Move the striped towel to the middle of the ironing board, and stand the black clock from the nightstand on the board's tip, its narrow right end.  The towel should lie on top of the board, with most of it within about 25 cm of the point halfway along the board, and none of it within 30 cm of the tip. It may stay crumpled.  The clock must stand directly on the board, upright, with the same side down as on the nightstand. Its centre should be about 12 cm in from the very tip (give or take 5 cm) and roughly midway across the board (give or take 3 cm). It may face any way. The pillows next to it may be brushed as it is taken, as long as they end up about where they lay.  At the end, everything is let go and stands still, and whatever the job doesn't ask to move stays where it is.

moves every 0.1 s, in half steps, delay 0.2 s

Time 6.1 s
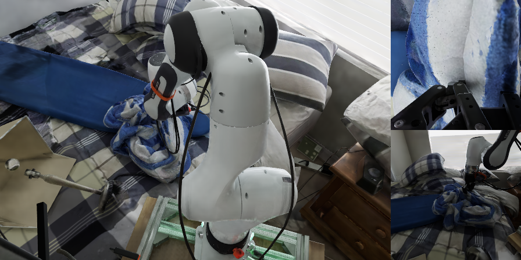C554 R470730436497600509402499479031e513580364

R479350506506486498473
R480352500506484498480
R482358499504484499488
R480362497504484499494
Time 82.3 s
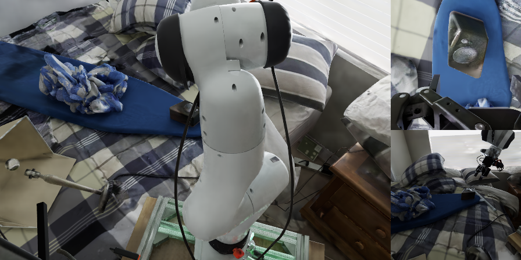C554 R504710445459588525454504411088e511572350

hold
hold
hold
hold
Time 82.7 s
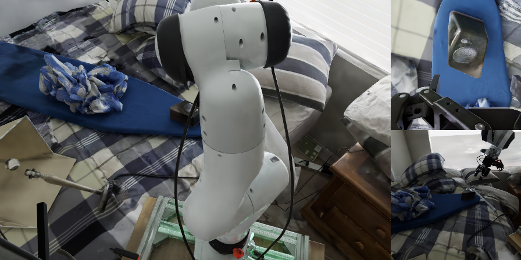C554 R504710445459588525454504411088e511572350

done
